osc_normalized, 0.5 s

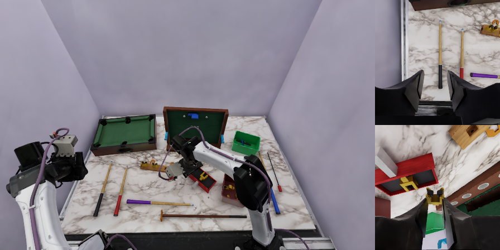R 343 -57 78, 19 1 -98, 81 56 16, 27. L 240 410 223, 70 2 -71, 3 -100 0, 41. Camera -96 -5 840, 68 -2 -73, -2 -100 1

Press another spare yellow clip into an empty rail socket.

[0.028, 0.091, 0.087, 0.337, -0.182, -0.349, 1.00, 0.000, 0.000, 0.000, 0.000, 0.000, 0.000, 0.07]
